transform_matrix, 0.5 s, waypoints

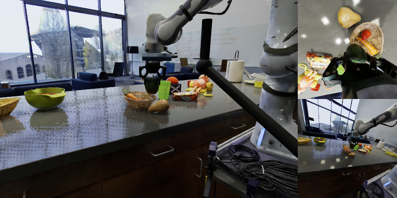R 523 191 120, 14 -8 -99, 56 83 1, 74. Camera -225 815 279, 76 -61 -24, -63 -78 0
matrix: -0.814 0.565 0.138 0.523 0.559 0.825 -0.082 0.191 -0.161 0.010 -0.987 0.120; gripper: 0.074

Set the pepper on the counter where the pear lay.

matrix: -0.876 0.391 0.283 0.383 0.364 0.920 -0.146 0.106 -0.317 -0.025 -0.948 0.108; gripper: 0.034
